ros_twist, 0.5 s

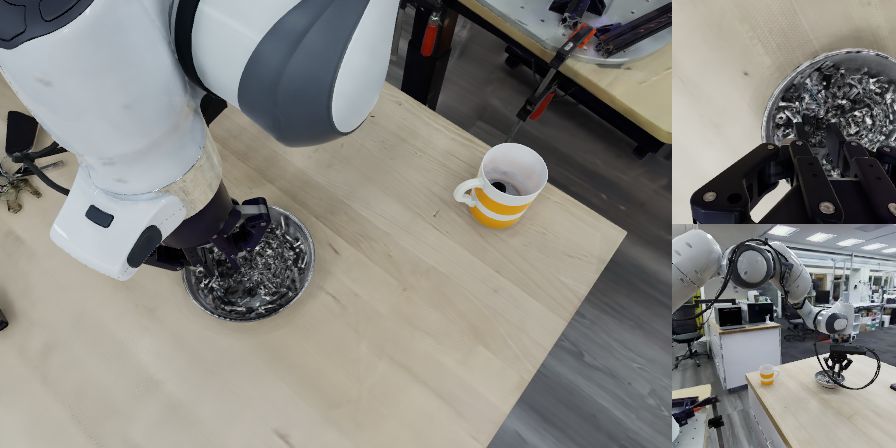R 715 95 52, -3 1 -100, -90 43 3, 23. Camera 759 337 548, -30 -35 -89, -75 66 -1

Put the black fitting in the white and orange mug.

twist: {linear: {x: 0.001, y: -0.001, z: -0.017}, angular: {x: 0.01, y: 0.00, z: 0.00}}
gripper: {position: 0.024}
